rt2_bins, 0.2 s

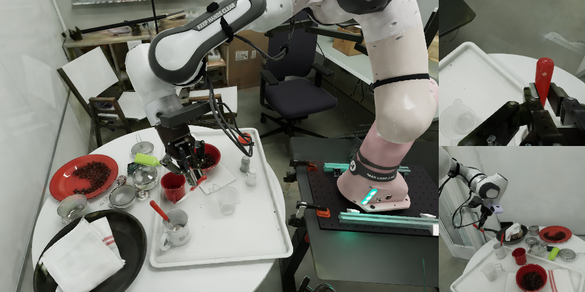R 532 173 304, -44 49 -75, 64 76 12, 15. Camera 444 570 778, 6 -74 -67, -100 -8 0

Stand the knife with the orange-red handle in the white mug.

0 140 127 128 132 141 118 255
